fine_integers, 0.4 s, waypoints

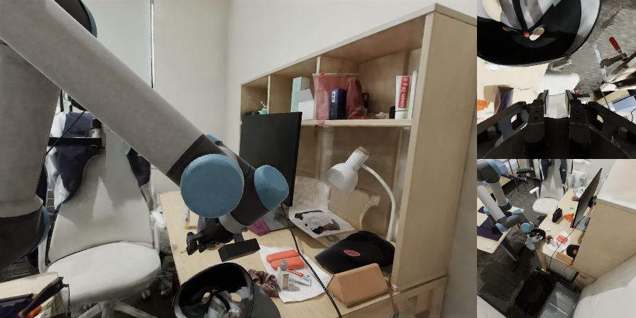R 447 30 145, -22 68 -70, -98 -15 15, 26. Camera 223 -483 451, 55 83 -14, 84 -55 3
44728,3038,14500,-19114,17431,9428,2605

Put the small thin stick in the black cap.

45435,5991,12493,-22001,15191,8383,2612
